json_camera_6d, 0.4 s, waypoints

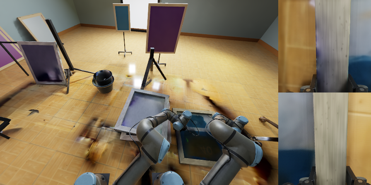R 874 452 1146, -1 70 71, 99 8 -7, 46. L 412 410 1169, -2 70 71, 99 8 -6, 46. Camera 1145, 2 -70 -71
{"right": {"position": [0.874, 0.452, 1.146], "rotation": [0.110, -0.708, 0.698, 0.994, 0.084, -0.071], "gripper": 0.046}, "left": {"position": [0.412, 0.410, 1.169], "rotation": [0.098, -0.706, 0.701, 0.995, 0.083, -0.056], "gripper": 0.046}}

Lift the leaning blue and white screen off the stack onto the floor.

{"right": {"position": [0.873, 0.456, 1.147], "rotation": [0.110, -0.705, 0.700, 0.994, 0.088, -0.068], "gripper": 0.006}, "left": {"position": [0.413, 0.413, 1.171], "rotation": [0.098, -0.705, 0.702, 0.995, 0.083, -0.055], "gripper": 0.006}}
